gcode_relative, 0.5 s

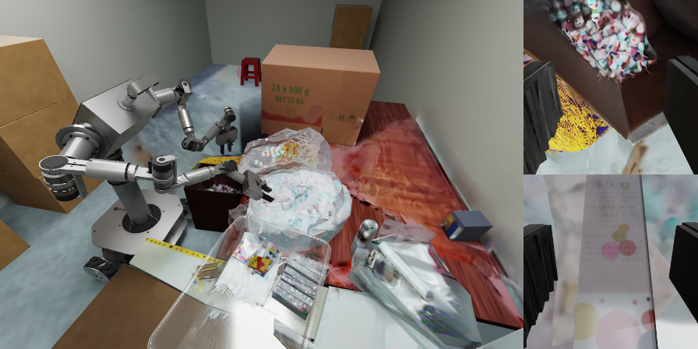R 658 24 122, 69 27 -67, 35 -94 -1, 56. L 277 387 91, -15 1 -99, -51 -86 7, 50. Camera 814 -802 968, -18 74 -65, 97 24 1

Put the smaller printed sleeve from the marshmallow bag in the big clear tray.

T1 G91 G1 X0.2 Y-0.3 Z-5.1 A0.0 B0.0 C0.0 S56.6
